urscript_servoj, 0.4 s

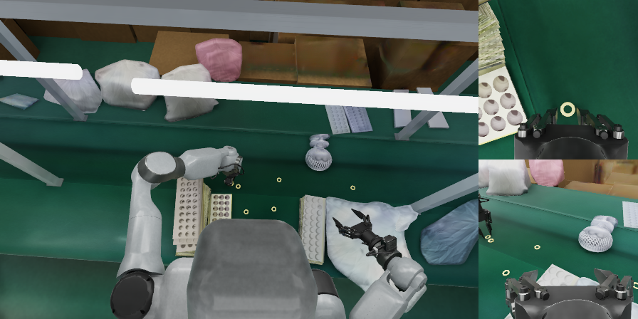R joints 83 -73 -86 116 5 -29 -80, 295 -447 223, 75 33 -57, 40 -91 -1, 89. L joints 158 82 -81 -63 146 -24 -47, 504 15 10, -1 0 -100, 94 -35 -1, 32. Camera 28 -21 1280, 43 0 -90, 1 -100 1
servoj([1.4507, -1.2775, -1.4986, 2.0235, 0.0861, -0.5042, -1.3940]) # right
rq_move(0) # right
servoj([2.7554, 1.4346, -1.4054, -1.1046, 2.5415, -0.4219, -0.8199]) # left
rq_move(163) # left

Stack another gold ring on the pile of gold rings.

servoj([2.7564, 1.4315, -1.4050, -1.1095, 2.5399, -0.4314, -0.8065]) # left
rq_move(212) # left
